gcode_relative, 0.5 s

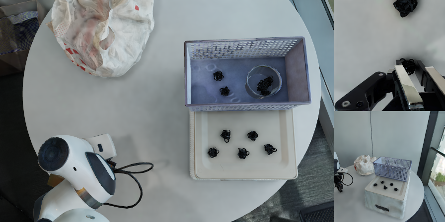R 479 259 16, 0 0 -100, 42 91 0, 26. Camera 447 -10 933, 19 6 -98, -2 -100 -7

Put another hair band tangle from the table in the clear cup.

G91 G1 X2.4 Y-6.9 Z29.1 A0.0 B0.0 C0.0 S0.0
